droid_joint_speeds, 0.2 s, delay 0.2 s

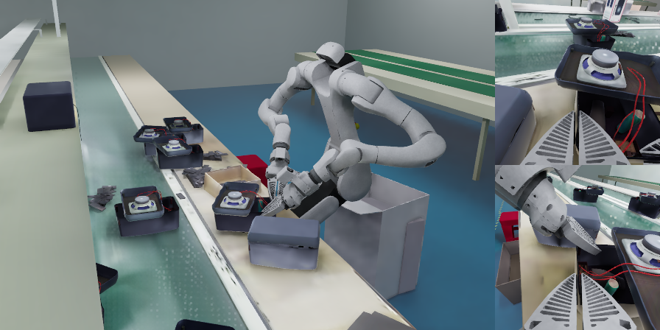R joints -59 -57 -63 -152 40 -45 -19, 282 120 94, 39 71 -58, 90 -43 8, 6. L joints 123 41 -21 -150 -51 46 6, 367 194 81, 67 -34 -66, -37 -92 10, 5. Camera 978 1680 869, -33 -88 -34, -94 35 0

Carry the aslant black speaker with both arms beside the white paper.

[-0.01, 0.00, -0.03, 0.03, -0.04, 0.03, 0.01, 1.00, 0.01, 0.01, 0.05, 0.04, 0.04, -0.06, -0.01, 1.00]
